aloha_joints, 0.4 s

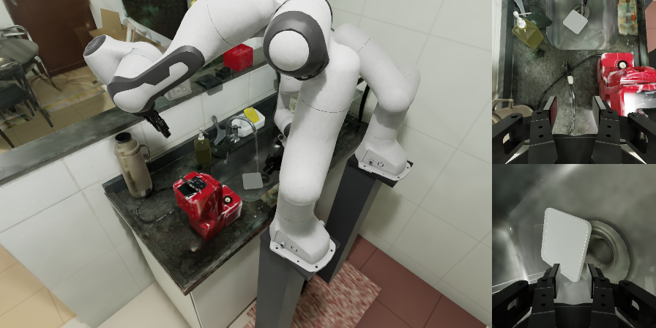R joints 15 62 2 -122 132 138 -140, 393 -57 -82, 25 61 -75, -29 -69 -66, 30. L joints 34 -5 -6 -126 -19 110 81, 445 430 416, 0 -34 -94, -100 0 0, 40. Camera -295 760 1007, 52 -49 -70, -69 -72 0
[0.589, -0.095, -0.099, -2.203, -0.338, 1.915, 1.422, 0.47, 0.266, 1.074, 0.031, -2.121, 2.307, 2.405, -2.436, 0.36]

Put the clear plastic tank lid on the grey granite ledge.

[0.589, -0.095, -0.099, -2.203, -0.338, 1.915, 1.422, 0.47, 0.264, 1.128, 0.024, -2.064, 2.298, 2.403, -2.434, 0.35]
